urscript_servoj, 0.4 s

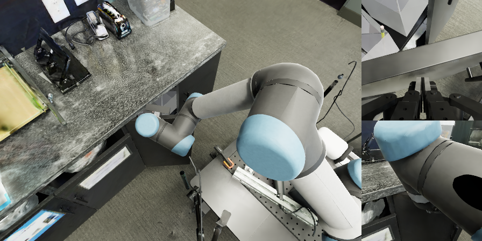R joints -159 -42 97 -153 -113 71, 609 278 307, 26 -32 -91, -78 -63 0, 1. Camera 225 490 1231, 34 -29 -89, -64 -77 0
servoj([-2.7693, -0.7248, 1.6959, -2.6730, -1.9723, 1.2354])
rq_move(251)

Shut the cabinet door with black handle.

servoj([-2.8186, -0.7211, 1.7702, -2.8843, -1.9908, 0.9848])
rq_move(254)
